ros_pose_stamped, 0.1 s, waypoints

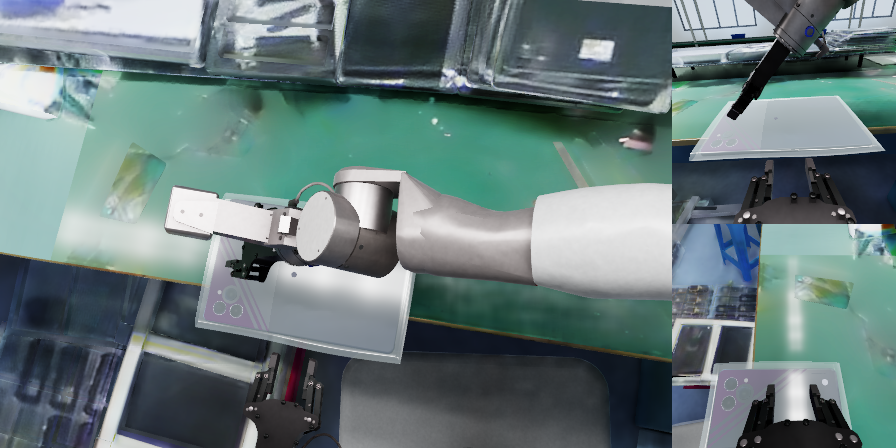R 312 282 30, 9 67 -74, 99 -14 0, 41. L 167 210 8, 98 -12 -14, -12 -99 -2, 39. Camera 147 3 850, 23 19 -96, 5 -98 -18
right_pose: {position: {x: 0.3123, y: 0.2821, z: 0.0296}, orientation: {x: -0.704, y: -0.612, z: -0.272, w: 0.237}}
right_gripper: {position: 0.0414}
left_pose: {position: {x: 0.1674, y: 0.2105, z: 0.0084}, orientation: {x: 0.753, y: -0.053, z: 0.656, w: 0.032}}
left_gripper: {position: 0.0388}

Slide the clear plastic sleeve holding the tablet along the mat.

right_pose: {position: {x: 0.3123, y: 0.2821, z: 0.0446}, orientation: {x: -0.703, y: -0.613, z: -0.272, w: 0.236}}
right_gripper: {position: 0.0402}
left_pose: {position: {x: 0.1756, y: 0.2069, z: 0.0104}, orientation: {x: 0.752, y: -0.048, z: 0.657, w: 0.040}}
left_gripper: {position: 0.0401}
